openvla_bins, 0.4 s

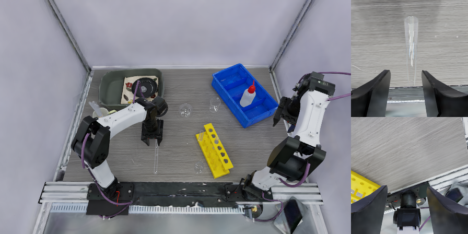R 441 36 831, 10 38 92, 88 40 -26, 54. L -104 120 960, 5 52 85, 100 -1 -5, 42. Camera 951, -2 -51 -86

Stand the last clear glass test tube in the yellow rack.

128 128 128 128 128 128 161 131 129 129 126 127 128 123
